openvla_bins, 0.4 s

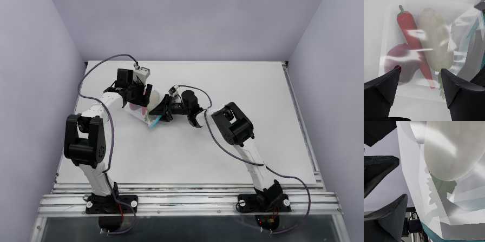R -135 -31 1065, -98 -5 20, 16 41 90, 46. L -188 -105 1058, 27 -18 95, 92 33 -20, 65. Camera 967, 0 -50 -86

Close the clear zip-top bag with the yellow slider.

125 131 126 128 127 126 131 128 128 128 128 128 128 187
